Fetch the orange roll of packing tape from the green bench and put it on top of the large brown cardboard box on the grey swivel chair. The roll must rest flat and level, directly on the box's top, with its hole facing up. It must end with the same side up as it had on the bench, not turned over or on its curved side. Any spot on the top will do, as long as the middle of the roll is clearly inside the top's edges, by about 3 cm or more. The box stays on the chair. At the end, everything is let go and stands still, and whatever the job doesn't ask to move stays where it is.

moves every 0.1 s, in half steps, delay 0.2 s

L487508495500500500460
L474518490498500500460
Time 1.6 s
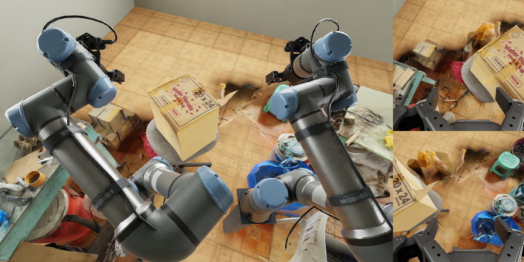C558 R584646396499588548600500503087 L418642393499587550600500500087

L446536477496500499460
L431548472494500501469
L404564462492500500483
L393572457490500500494
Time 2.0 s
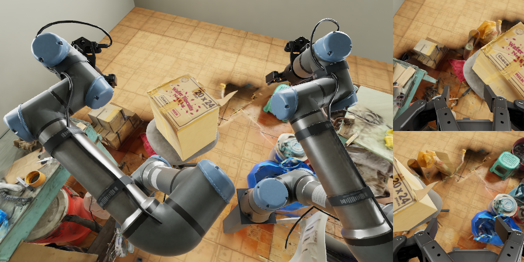C558 R584646396499588548600500503087 L412646390500588548600500500050

L382578452488500499500
L384580453488500499500
L382580452485500501500
L382580452485498501500
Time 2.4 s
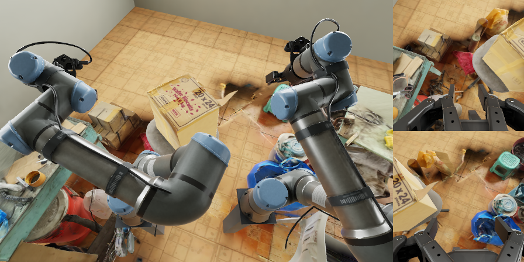C558 R584646396499588548600500503087 L393659383500590543600500500039

L382578452484500500500
L382578452484500498500
L382578452484500498500
L382580452484498500500
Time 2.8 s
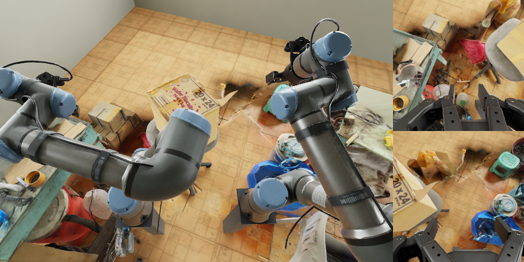C558 R584646396499588548600500503087 L372673374499594534600500500039

L382580452482500500500
L382580452482500500500
L382578452484500500500
L382576452484498500500
